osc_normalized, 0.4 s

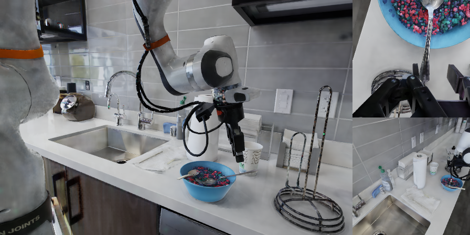R 533 -112 133, 18 -16 -97, 68 73 0, 44. Camera 20 -437 370, 62 76 -21, 78 -63 3

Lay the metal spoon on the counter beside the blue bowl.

[-0.005, -0.040, -0.013, 0.009, 0.009, -0.007, 0.00]
